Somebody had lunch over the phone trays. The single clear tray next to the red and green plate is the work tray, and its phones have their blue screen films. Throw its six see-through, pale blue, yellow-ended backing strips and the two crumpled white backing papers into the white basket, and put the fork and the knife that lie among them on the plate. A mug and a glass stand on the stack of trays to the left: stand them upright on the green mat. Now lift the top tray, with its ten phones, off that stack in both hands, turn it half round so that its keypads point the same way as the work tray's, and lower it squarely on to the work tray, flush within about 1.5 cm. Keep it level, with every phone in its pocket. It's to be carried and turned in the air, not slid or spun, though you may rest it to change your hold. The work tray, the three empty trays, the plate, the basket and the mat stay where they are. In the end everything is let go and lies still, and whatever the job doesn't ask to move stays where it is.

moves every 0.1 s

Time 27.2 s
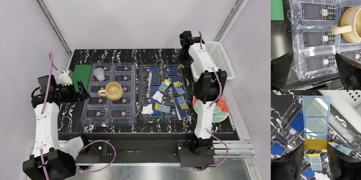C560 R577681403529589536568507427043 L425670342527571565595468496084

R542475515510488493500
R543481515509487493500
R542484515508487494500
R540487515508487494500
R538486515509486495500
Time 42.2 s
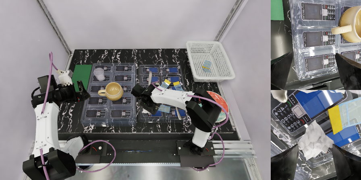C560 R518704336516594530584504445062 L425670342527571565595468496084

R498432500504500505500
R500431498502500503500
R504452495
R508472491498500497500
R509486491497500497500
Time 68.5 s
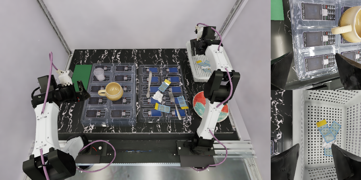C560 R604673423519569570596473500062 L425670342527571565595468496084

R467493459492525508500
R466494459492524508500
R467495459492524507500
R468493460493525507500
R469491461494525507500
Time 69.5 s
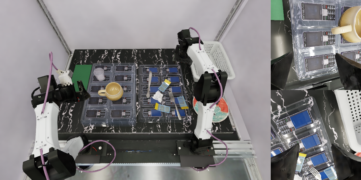C560 R573679403525586544592493462062 L425670342527571565595468496084

R471509464493520506500
R472512465493519506500
R482510471494515504500
R485511472494513503500
R488509475495512503500
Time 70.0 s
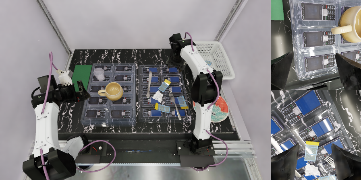C560 R563683397523590536585499448062 L425670342527571565595468496084

R487510475494510503500
R486508475495509503500
R491503479496506501500
R493503480496505501500
R495500482497505500500
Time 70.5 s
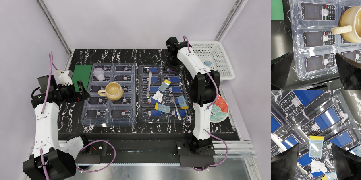C560 R558687394521593531581501441062 L425670342527571565595468496084

R495500482497505500500
R495501481496504500500
R494500481496504500500
R495501481496504500500
R497501481496503499500
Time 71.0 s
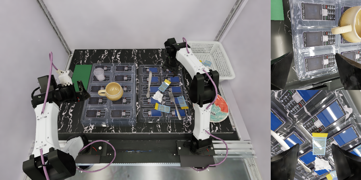C560 R555688393520593530579503438062 L425670342527571565595468496084

R499500482496502498500
R501498484497502498500
R502497485497501498500
R503496485497501497500
R503496485497501497500
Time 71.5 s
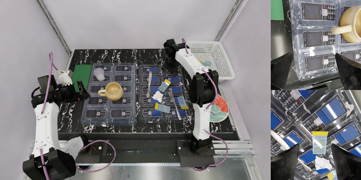C560 R554689391519594528578502437062 L425670342527571565595468496084

R503495487498501497500
R503493492
R504492497
R505494500
R504498501
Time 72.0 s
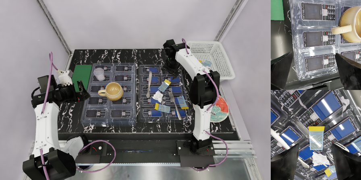C560 R554687388521594526578501437062 L425670342527571565595468496084

R503502501
R502503501
R501503501
R500502501
R500502501
R500502501
R500502501
R500502501
R500502501
R500502501
R500502501
R500502501
R500502501
R500513503
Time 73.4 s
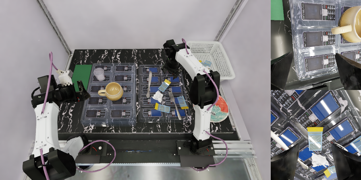C560 R555688388522594526577500437062 L425670342527571565595468496084

R501524504
R502535504
R501539506
R499537508
R499535509
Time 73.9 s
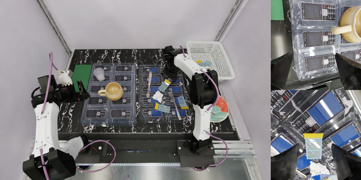C560 R555699387522594526577499437062 L425670342527571565595468496084

R499531509
R500529507
R500521506
R500515504
R501510503
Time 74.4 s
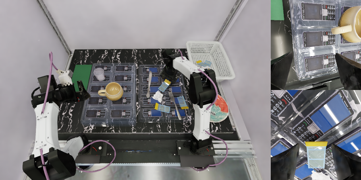C560 R555704389521594528577501437062 L425670342527571565595468496084

R501509501
R501509500498500500495
R502510499498500500495
R502509499498500500492
R501507499498500500492
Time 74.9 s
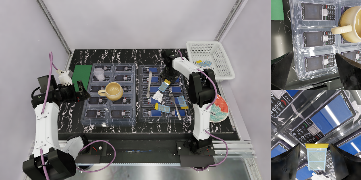C560 R555706389522594527577501437056 L425670342527571565595468496084

R501503500499500500492
R501500501500500501492
R501498501500500501492
R500498501500500501492
R499498501500499501492
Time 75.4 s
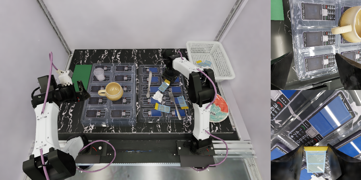C560 R556707389522594526577500436044 L425670342527571565595468496084

R498498500500499501492
R498498500500499501495
R498498500500499501495
R498487502503499501506
R498476504506500502500
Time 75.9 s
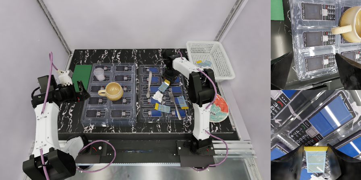C560 R556707389522594526578500437043 L425670342527571565595468496084

R498457503506500502500
R498438503507500502500
R498425502507500502500
R499421500506500501500
R501442495503500501500
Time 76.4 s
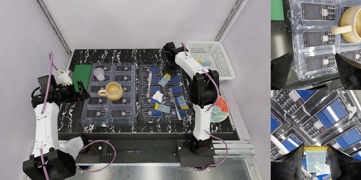C560 R554691392520593532578506437043 L425670342527571565595468496084

R502465490
R503484488
R502488490
R502487494
R501487496
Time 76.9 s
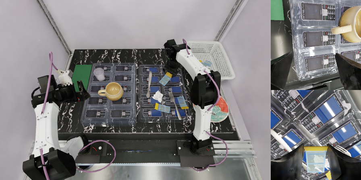C560 R555688389520593530578503437043 L425670342527571565595468496084

R501487498
R500487499
R500490500
R500495501
hold
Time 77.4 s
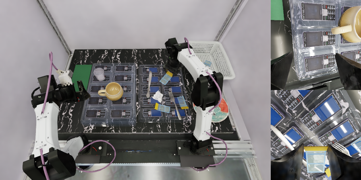C560 R555684389519593531578505437043 L425670342527571565595468496084

R500502502
R500502502
R500502502
R500502501
R500502501
R500503501
R500503501
R500503501
R500503501
R509495506502499498500
R518487510505499497500
R528479515507498496500
R534474518509497495500
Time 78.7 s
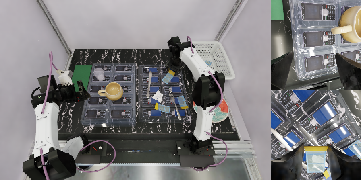C560 R560682391520592533578505438043 L425670342527571565595468496084

R535467520511496494500
R535463521513495494500
R535461521514495493500
R536461521514495493500
R539463522514496493500
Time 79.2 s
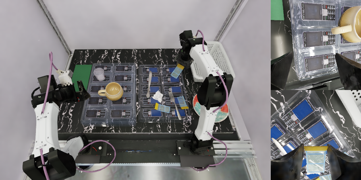C560 R573674397522588542581508442043 L425670342527571565595468496084

R540467523514496492500
R541471524514495492500
R540473524514494492500
R540475525514494493500
R539477526514494494500
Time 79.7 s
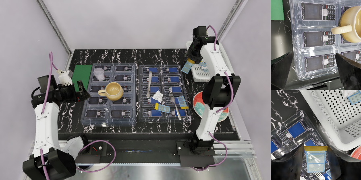C560 R589669404527581552583507445043 L425670342527571565595468496084

R538480526514493494500
R537483527514493495500
R536486527513492495500
R535489527512492495500
R535493528511492495500
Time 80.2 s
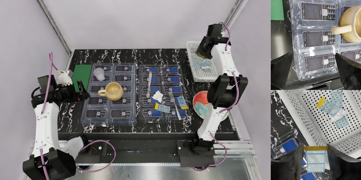C560 R606665411529573562586508450043 L425670342527571565595468496084

R535496529511492495500
R536502532511492495500
R536506533512492494500
R534513533512492494500
R531517532512491494500
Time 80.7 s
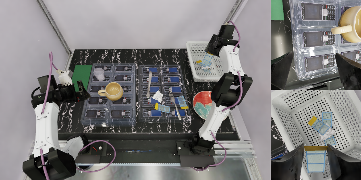C560 R621665417530564571589507455043 L425670342527571565595468496084

R524530528505493497500
R519542525498494500500
R511550520494495502500
R504547516494496503500
R499534508495497503500
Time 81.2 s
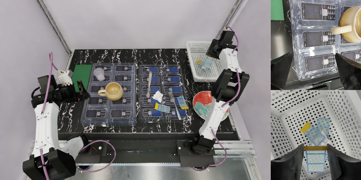C560 R628680423527567569591506458043 L425670342527571565595468496084

R498525507497498502500
R498520507498498502500
R498522506498498502500
R498524506497498502500
R498523505497498502500
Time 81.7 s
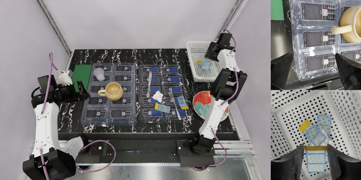C560 R628686424526570566591505459043 L425670342527571565595468496084

R498520505498498502500
R498517504
R498516504499499501500
R499517504499499501500
R499519504498499502500
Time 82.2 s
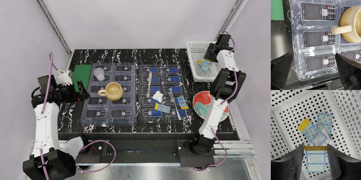C560 R628689424525572565591505459043 L425670342527571565595468496084

R499518504498499501520
R499515504499499501520
R498510504500499501516
R499508504
R499508504
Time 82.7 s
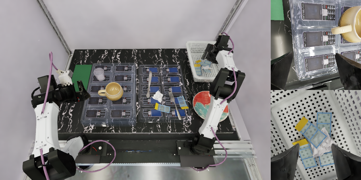C560 R628691424525573564591505459062 L425670342527571565595468496084

R499508504
R499508504
R499506504
R499502503
R500498503
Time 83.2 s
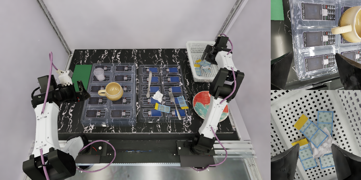C560 R628694424524573564591506460062 L425670342527571565595468496084

R500496502
R500497501
R500498500
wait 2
R500485499502500499500
R500470500505500498500
R500450499509500497500
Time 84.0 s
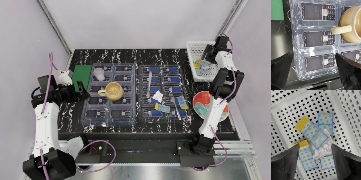C560 R628694425524573565591506460062 L425670342527571565595468496084

R500429499512500496500
R490424492512498496521
R479428484510496496521
R467450475504493498516
R460472471498491499500
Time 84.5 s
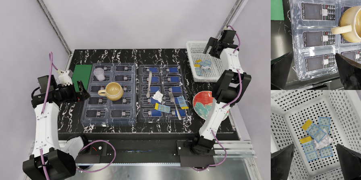C560 R626674421525565572592506462083 L425670342527571565595468496084

R452489472495489500500
R448497471493488501500
R448499468491488501500
R451494467492488501500
R452490466493489500500
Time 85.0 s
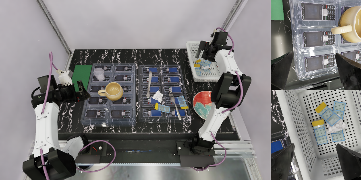C560 R610675413515571569596505474083 L425670342527571565595468496084

R451492463493489501500
R451494462492489501500
R452496462491489501500
R453499463491489501500
R453502461490489501500
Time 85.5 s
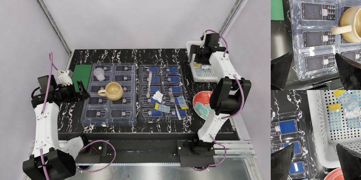C560 R594674403506576565599504486083 L425670342527571565595468496084

R453504460490489501500
R454504460490489500500
R455504460491489500500
R456505459491490499500
R457507459491490498500
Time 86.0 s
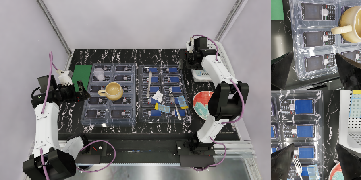C560 R577676392498581558600503499083 L425670342527571565595468496084

R458508459491491498500
R460509460491491497500
R462511460490492497500
R464511460490493497500
R465512460490494497500
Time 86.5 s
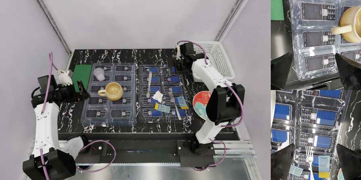C560 R562679383491585551599503513083 L425670342527571565595468496084

R466512459491495496500
R467512459491495496500
R467511459491495496500
R470511461491496496500
R481508468493498496500
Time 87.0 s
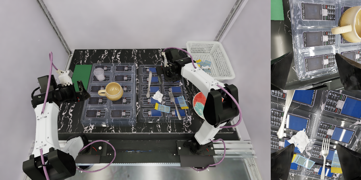C560 R545685372486590542596503526083 L425670342527571565595468496084

R485508470493499496500
R489508472494500496500
R489508473494500495500
R489508473494500495500
R495506478494501496500
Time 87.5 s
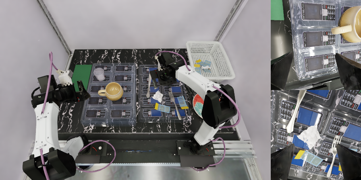C560 R538686367485591538595503531083 L425670342527571565595468496084

R498507480494501496500
R501507481494501496500
R499508481495501496500
R497508480494500495500
R496509480494500495500
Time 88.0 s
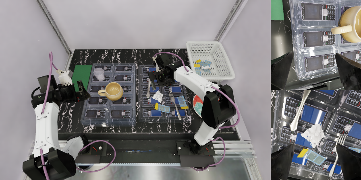C560 R535686365484592537595503532083 L425670342527571565595468496084

R497509480494501495500
R500509483494501495500
R503509485495502495500
R505509486495502495500
R506509487495503495500
R506509487495502495500
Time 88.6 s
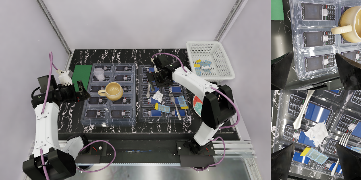C560 R534687363484592536594503533083 L425670342527571565595468496084

R506509487495502495500
R505508488495502496500
R504507491496502497500
R503505495498501498500
R502503498
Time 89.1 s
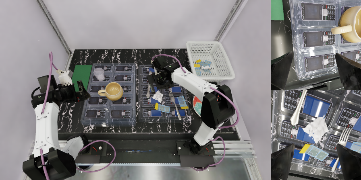C560 R535688360488594533595501531083 L425670342527571565595468496084

R501502499
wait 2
R499499502
R499498502
R499499502
R499499502
R499498502
R498499502
R499499502
R499510504
R499521506500501500500
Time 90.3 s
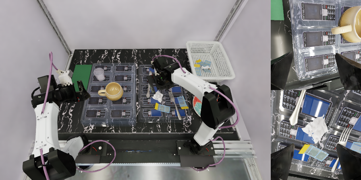C560 R535690360489594533595501531083 L425670342527571565595468496084

R499533506
R500540508
R500538508
R499532509
R498523509503501502500
